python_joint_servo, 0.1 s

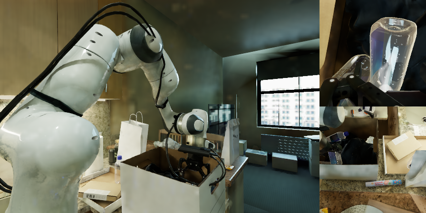R joints 3 30 -9 -113 7 130 -21, 555 -48 151, -21 4 -98, -20 98 8, 88. Camera -106 -354 514, 80 59 0, 59 -80 -1
arm.servo_j([0.056, 0.516, -0.151, -1.968, 0.127, 2.270, -0.369])
arm.gripper.move(0.088)

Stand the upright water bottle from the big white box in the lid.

arm.servo_j([0.055, 0.526, -0.148, -1.998, 0.134, 2.310, -0.374])
